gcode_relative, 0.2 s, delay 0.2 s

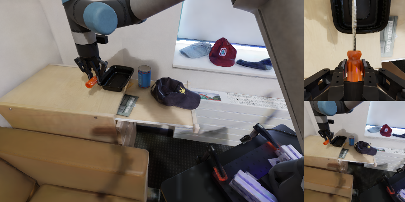R 639 396 127, 0 -1 -100, -63 -78 0, 28. Camera 59 418 476, 67 -35 -66, -42 -90 5

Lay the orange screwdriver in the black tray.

G91 G1 X27.8 Y-29.5 Z-16.7 A-0.2 B0.0 C7.2 S0.4
